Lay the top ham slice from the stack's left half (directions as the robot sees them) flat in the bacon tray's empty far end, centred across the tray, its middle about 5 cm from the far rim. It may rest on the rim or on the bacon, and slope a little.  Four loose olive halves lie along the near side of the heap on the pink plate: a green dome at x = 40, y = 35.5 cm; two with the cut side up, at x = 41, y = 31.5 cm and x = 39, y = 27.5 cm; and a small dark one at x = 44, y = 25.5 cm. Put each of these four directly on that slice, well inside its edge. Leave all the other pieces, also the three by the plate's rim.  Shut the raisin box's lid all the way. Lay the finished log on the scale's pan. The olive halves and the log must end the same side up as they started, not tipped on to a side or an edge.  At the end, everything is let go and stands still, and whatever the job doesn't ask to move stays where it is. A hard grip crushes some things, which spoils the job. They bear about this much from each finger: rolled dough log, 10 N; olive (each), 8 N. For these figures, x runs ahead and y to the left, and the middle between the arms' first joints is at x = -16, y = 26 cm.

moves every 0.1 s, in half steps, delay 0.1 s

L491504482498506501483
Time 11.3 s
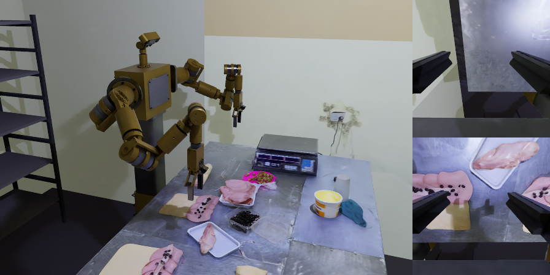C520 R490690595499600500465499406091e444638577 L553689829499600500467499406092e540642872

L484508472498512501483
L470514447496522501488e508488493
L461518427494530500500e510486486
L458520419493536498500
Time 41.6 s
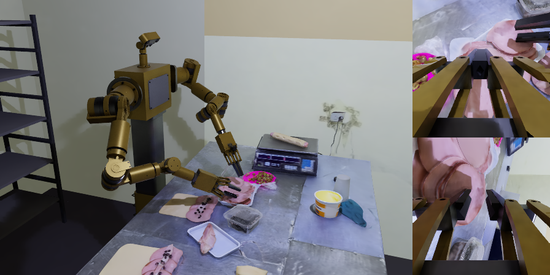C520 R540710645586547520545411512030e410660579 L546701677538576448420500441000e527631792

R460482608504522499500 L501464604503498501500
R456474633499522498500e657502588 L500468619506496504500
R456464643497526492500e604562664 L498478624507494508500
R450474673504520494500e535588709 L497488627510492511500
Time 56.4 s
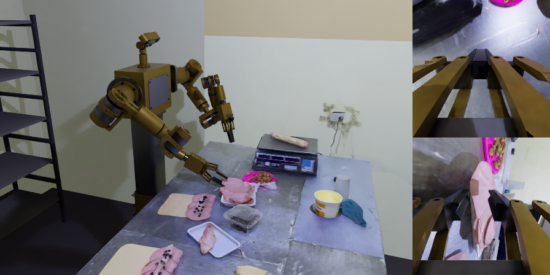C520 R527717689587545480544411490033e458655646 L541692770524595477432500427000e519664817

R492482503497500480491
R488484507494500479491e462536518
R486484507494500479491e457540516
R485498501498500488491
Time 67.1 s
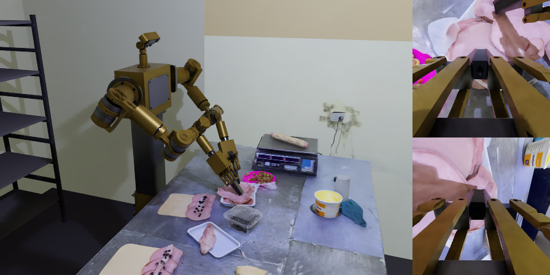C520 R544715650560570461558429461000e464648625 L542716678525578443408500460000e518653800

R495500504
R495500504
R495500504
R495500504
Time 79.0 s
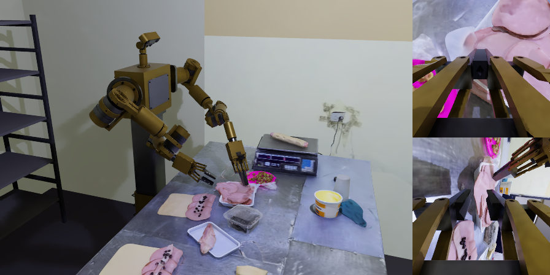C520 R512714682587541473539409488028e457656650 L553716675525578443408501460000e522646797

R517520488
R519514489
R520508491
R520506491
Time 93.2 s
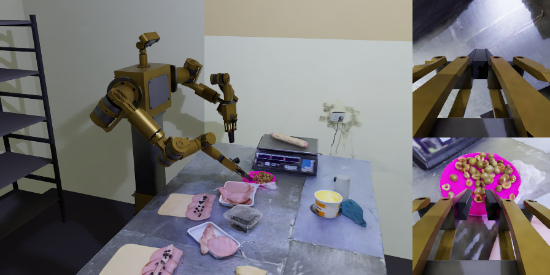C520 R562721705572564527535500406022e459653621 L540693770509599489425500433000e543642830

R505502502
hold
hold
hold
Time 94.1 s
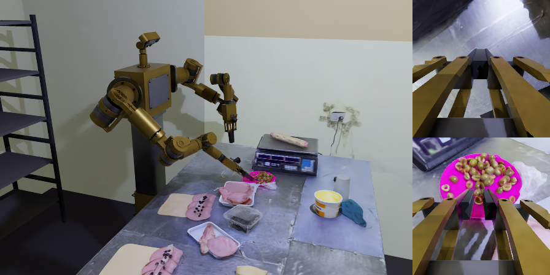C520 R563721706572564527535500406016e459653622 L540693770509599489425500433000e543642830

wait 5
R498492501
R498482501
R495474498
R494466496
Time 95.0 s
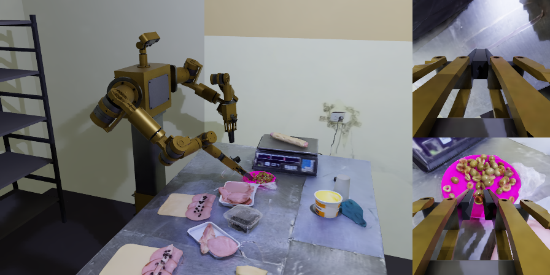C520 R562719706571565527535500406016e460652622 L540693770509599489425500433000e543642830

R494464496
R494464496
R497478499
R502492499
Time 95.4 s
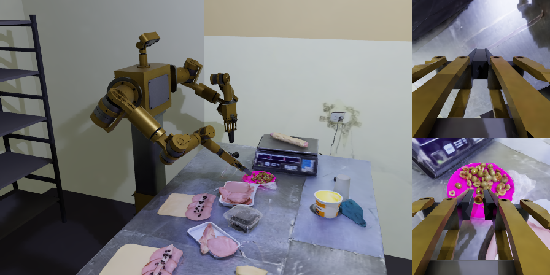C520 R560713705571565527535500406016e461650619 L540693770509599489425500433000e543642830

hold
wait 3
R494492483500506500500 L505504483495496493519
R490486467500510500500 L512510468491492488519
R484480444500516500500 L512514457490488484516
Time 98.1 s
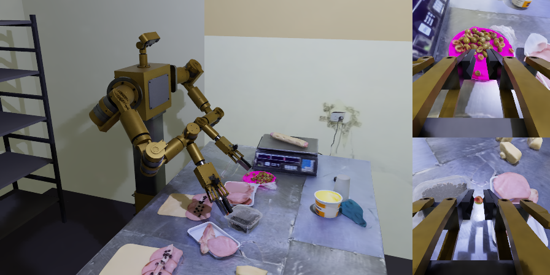C520 R523705585545565439419500441016e444649588 L563713717572559464462489408018e519661814

R468518405498526501500 L504504501
R477516432498520501500
R482514451498514501500
R492508477500506500500
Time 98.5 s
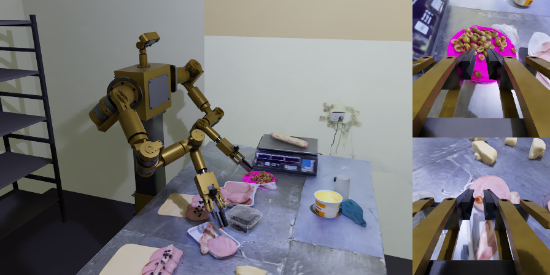C520 R518708568534565431410500456016e442647583 L564714716572559464462490408018e519661814

R495502493
hold
hold
hold
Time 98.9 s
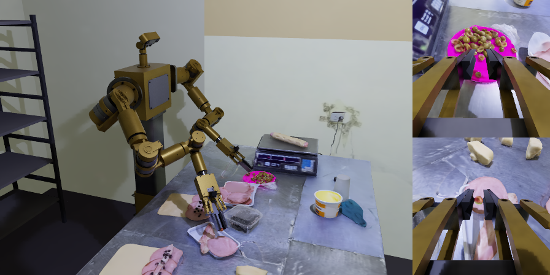C520 R517709566532564431409500458016e441647583 L564714716572559464462490408018e519661814

hold
R505506485
R513512470
R514514457
R515516452497500503500
R512514455
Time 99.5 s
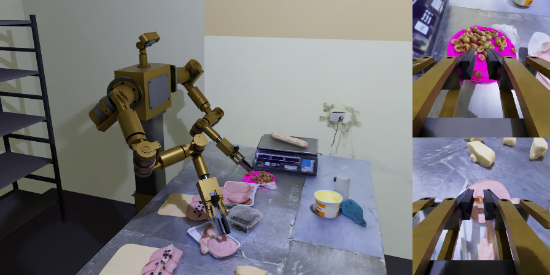C520 R521711560533564431410500457016e439646581 L564714716572559464462490408018e519661814

R511514466
R506510476
R502508487
R502508489
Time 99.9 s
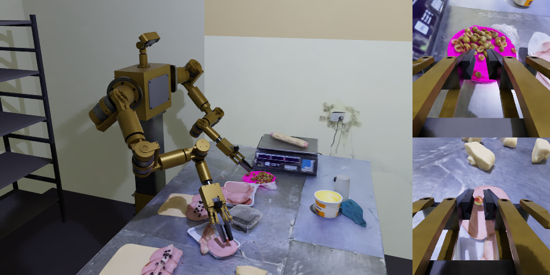C520 R523714553532564430409499458016e439646580 L564714716572559464462490408018e519661814

R503508490
R503508490
R503510490
R502506495
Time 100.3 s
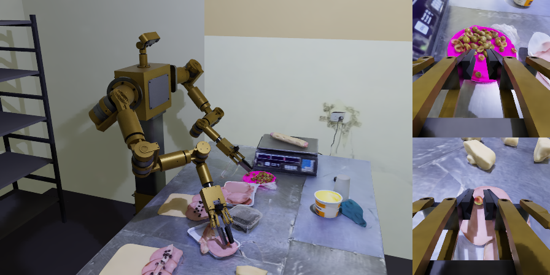C520 R524716551532564430409499458016e438646580 L564714716572559464462490408018e519661814

hold
hold
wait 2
R500500500500500500508
R500500500500500500508
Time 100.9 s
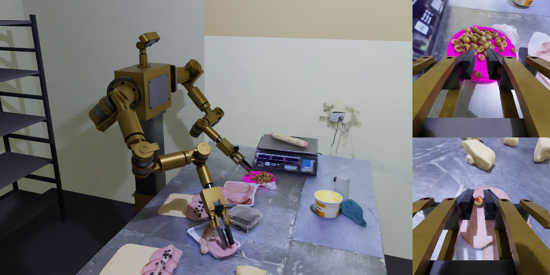C520 R524716551532564430409499458017e438646580 L564714716572559464462490408018e519661814

R499500498500500500506
hold
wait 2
R496488508
R493476515
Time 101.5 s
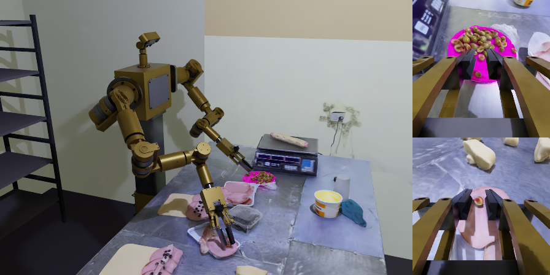C520 R523716551532564430409499458023e438646580 L564714716572559464462490408018e519661814

R496472518
R495470517
R499482509
R503494501
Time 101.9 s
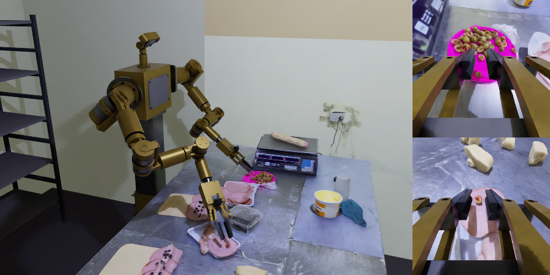C520 R522711554531564430409499458023e439645580 L564714716572559464462490408018e519661814

hold
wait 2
L505514502
L510526503
L511530502
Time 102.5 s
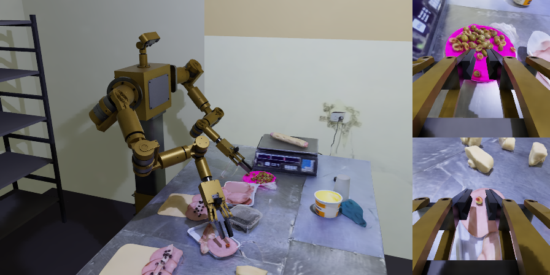C520 R522710554532564430409499458023e439644579 L564716716571559463462489408018e518662814

L513530502
L513516495
L513504489
L512500487
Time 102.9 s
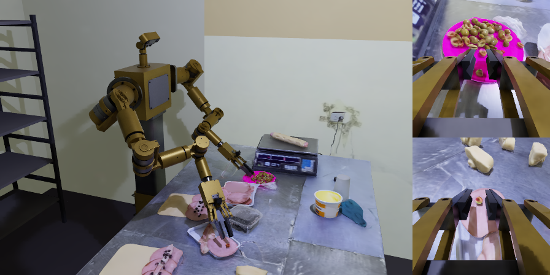C520 R522710554532564430409499458023e439644579 L566721716571560464462489408018e518662814

L512500487
L508500493
hold
hold
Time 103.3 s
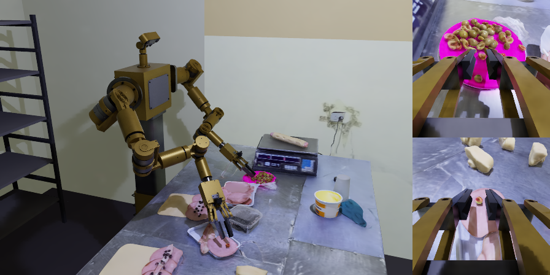C520 R522710554532564430409499458023e439644579 L568722714572560464462489408018e518661813

hold
L504500499
L507500495
L509500495
L509500495
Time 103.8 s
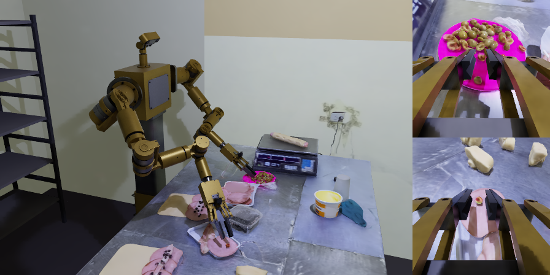C520 R522710554532564430409499458023e439644579 L569722713572560464462489408018e519661813

L504500499
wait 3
L502500499
L503500497
hold
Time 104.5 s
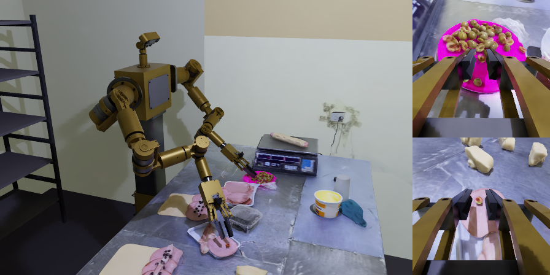C520 R522710554532564430409499458023e439644579 L570722713572560464462489408018e519661812

hold
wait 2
L500500500501500502494
L500500500500500500494
L500500500500500500495
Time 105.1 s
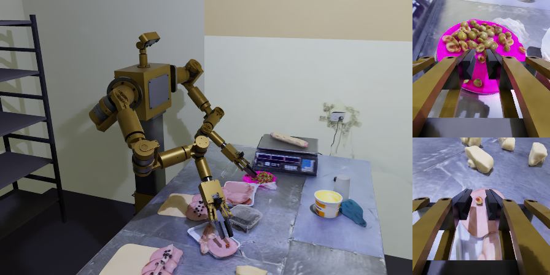C520 R522710554532564430409499458023e439644579 L570721713571560464463489408016e519660812

hold
hold
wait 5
L498492501
L498482501
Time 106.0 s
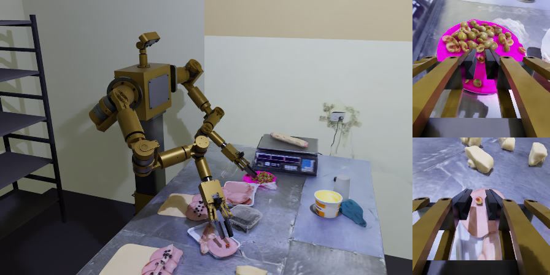C520 R522710554532564430409499458023e439644579 L570721713571560464463489408014e519660812

L496476501
L494474502
L496484499
L497496499
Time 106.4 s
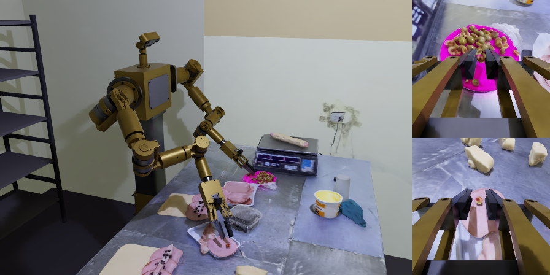C520 R522710554532564430409499458023e439644579 L569717713571560464462489408014e520660812

L500498500
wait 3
L482504492499494498500
L464508483499490498500
L447506470500488500500
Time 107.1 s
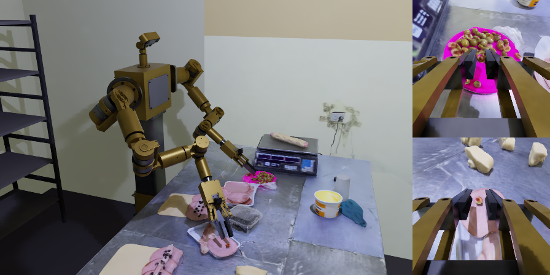C520 R522710554532564430409499458023e439644579 L568717713573559467466490407014e517659809

L446504468500486500500
L457504469500490500500
L472508474500494500500
L496508482
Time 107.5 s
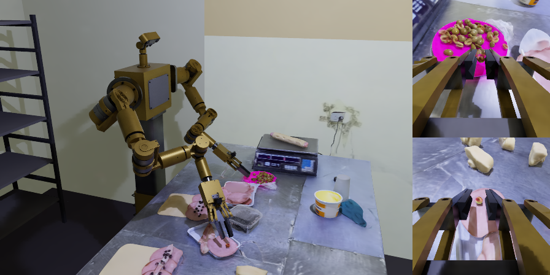C520 R522710554532564430409499458023e439644579 L560718707576559473474490404014e507658797

L512508485
L511504494e510488492
Le509490495
L504494499
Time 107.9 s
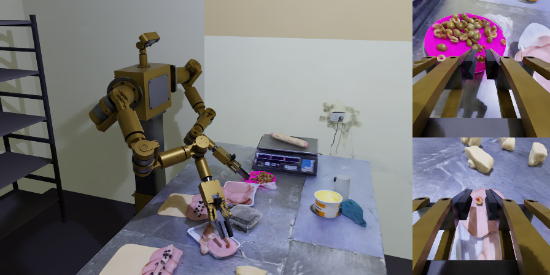C520 R522710554532564430409499458023e439644579 L559720705576560474475490404014e505657795

hold
hold
hold
L505504502
L513506506
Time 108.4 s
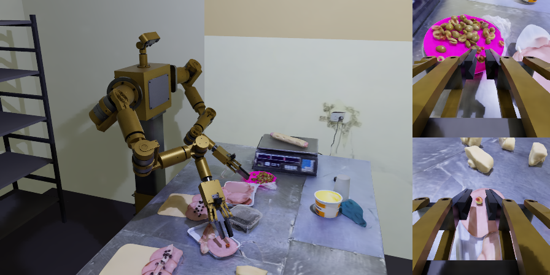C520 R522710554532564430409499458023e439644579 L560720705576560474474490404014e506657794

L515506507
L515506507
L510504503
L504500501
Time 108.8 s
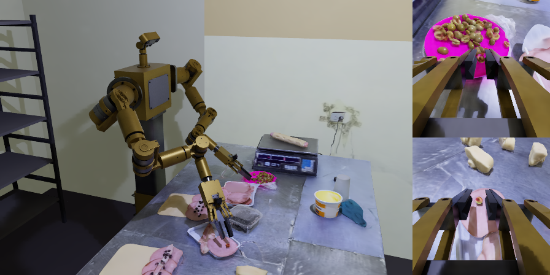C520 R522710554532564430409499458023e439644579 L562721706576560474474490404014e507657796

L500498500
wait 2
L500500500498498501507
L500500500498498501507
L500500500500500500506
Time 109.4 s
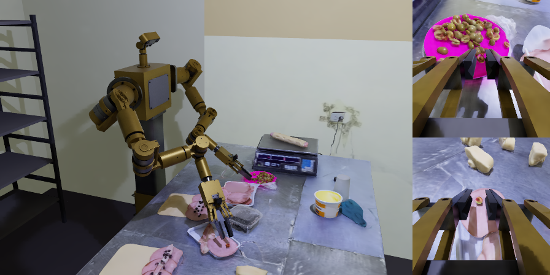C520 R522710554532564430409499458023e439644579 L562721706576560474475489404017e507657796

hold
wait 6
L492484501
L484470502
L487472505503508503500
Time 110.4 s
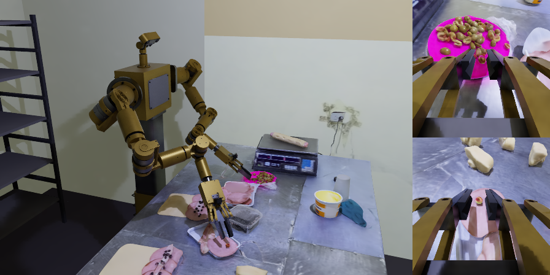C520 R522710554532564430409499458023e439644579 L562719707576560474476489404020e508657797

L491476512506516504500
L509488526509526507500
L516500533515538512500
L528502543517542513500e598474596
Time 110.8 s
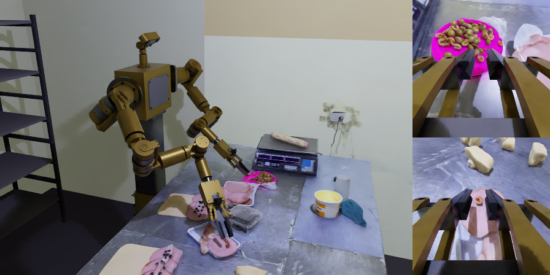C520 R522710554532564430409499458023e439644579 L559716709567565465459494409020e518656805

L531500544517542511500e594462596
L538496546516540509500
L535496543517542511500
L535496545517542511500
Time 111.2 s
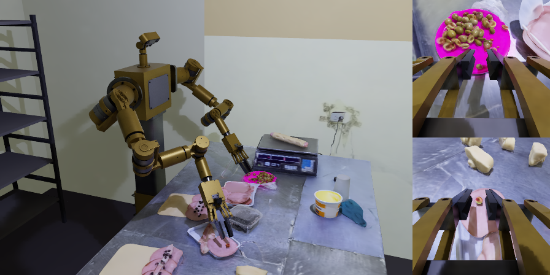C520 R522710554532564430409499458023e439644579 L562717716546576455430500429020e536648824

L537494544517540511500
L534494541514536510500
L532492535514534510500
L527494528512526509500
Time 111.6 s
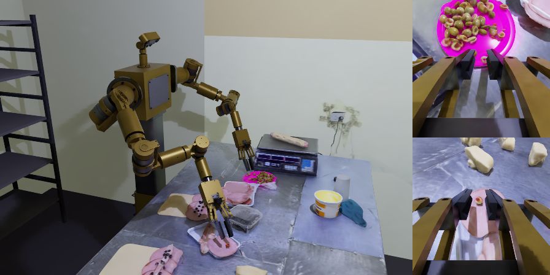C520 R522710554532564430409499458023e439644579 L565718724523586454410500456020e546636836

L525490516506518504500
L514494510503510501500
L508496504
hold
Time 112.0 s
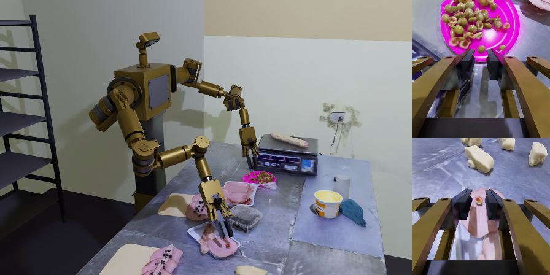C520 R522710554532564430409499458023e439644579 L569717727515588455406500467020e549629837

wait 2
L502502487
L503506473
L504506469
L505508473
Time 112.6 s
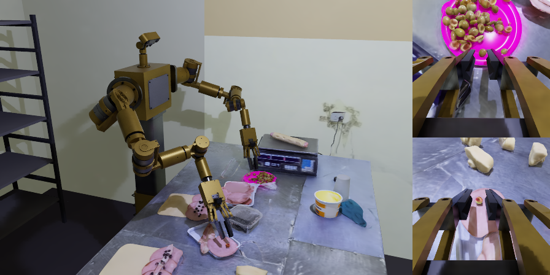C520 R522710554532564430409499458023e439644579 L570718725516588456406500466020e549629835

L502514482
L497520492
L499520496
L499518498
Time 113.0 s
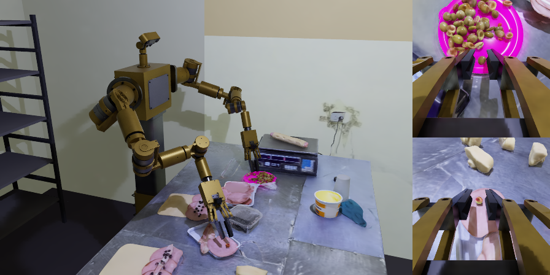C520 R522710554532564430409499458023e439644579 L571720721516588455406500466020e548630831

L499508498
hold
hold
hold
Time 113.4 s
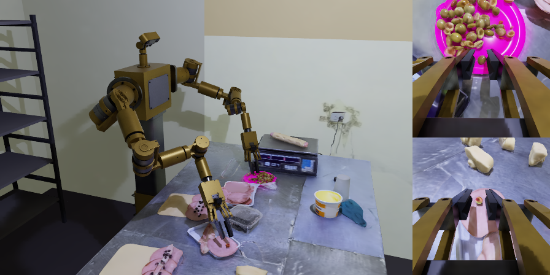C520 R522710554532564430409499458023e439644579 L571721721516588455406500466020e548631831

L499504498
L499506498
L499506498
L499508498
L499508498
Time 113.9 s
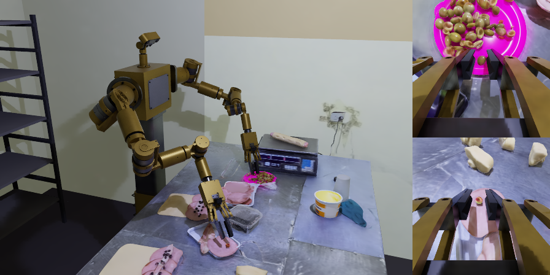C520 R522710554532564430409499458023e439644579 L571722721516588455406500466020e547631830

L499508498
L499504498
hold
hold
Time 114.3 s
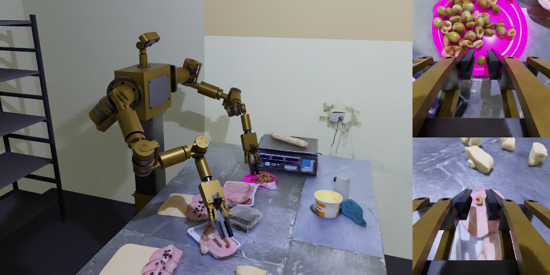C520 R522710554532564430409499458023e439644579 L571723720516588455406500466020e547632830

hold
L498500501500500500494
L498500501500500500494
hold
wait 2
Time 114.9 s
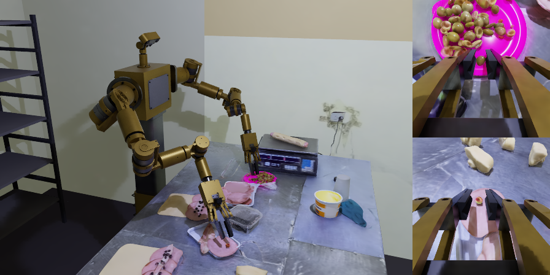C520 R522710554532564430409499458023e439644579 L571723720516588455406500467016e547632830

hold
L501490502
L501482502
L501474502
L499468503
L501480502
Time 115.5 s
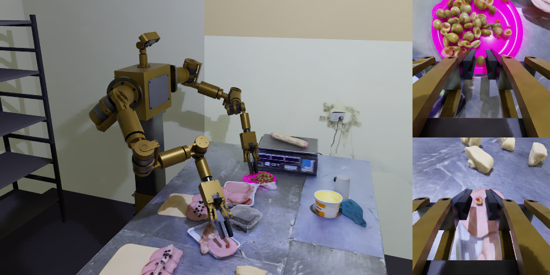C520 R522710554532564430409499458023e439644579 L570721721515588456405500467016e548631830

L504494499
hold
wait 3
L492502496500490500500
L485508495500480500500
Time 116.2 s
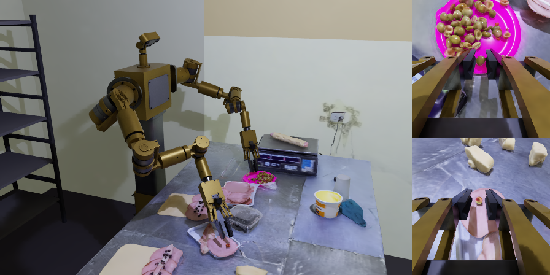C520 R522710554532564430409499458023e439644579 L571719721517588456406500465016e548630830

L479506488500470500500
L474508486500462500500
L470506481500458500500
L469504479500454500500
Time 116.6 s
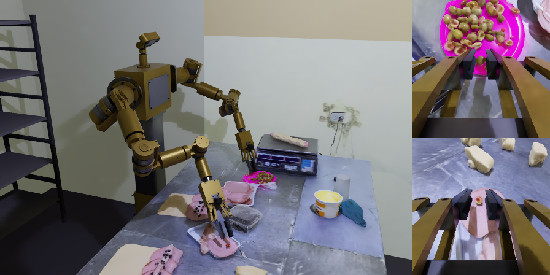C520 R522710554532564430409499458023e439644579 L568719720528588462420499440016e545634824

L470504477500462500500
L474504480500470500500
L488506483500482500500
L496510484500492500500
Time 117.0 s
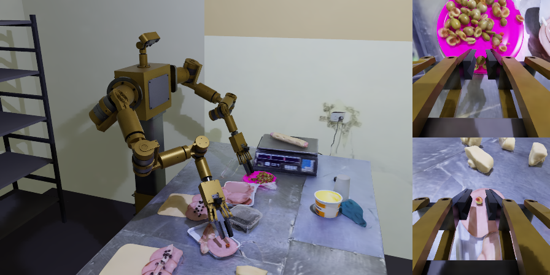C520 R522710554532564430409499458023e439644579 L564720717538588471440499420016e538636812

L507512489
L509514488
L504508494
hold
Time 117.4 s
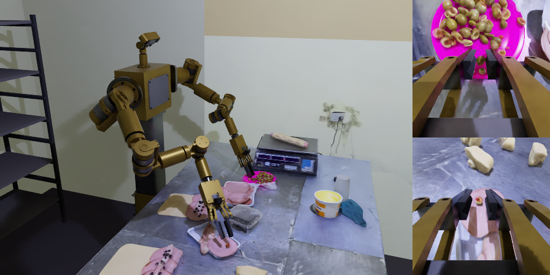C520 R522710554532564430409499458023e439644579 L566723714539588472442499418016e536637808

hold
hold
L505496496
L510494492
L510496492
